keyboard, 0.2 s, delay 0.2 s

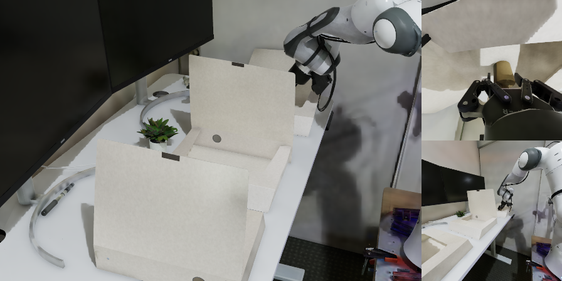R 255 710 1538, -46 86 24, -48 -1 -88, 69. Camera 745, 0 50 87, 100 -1 0

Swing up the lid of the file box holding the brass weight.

> d8 r38 s9 k2 e3 j8 x1
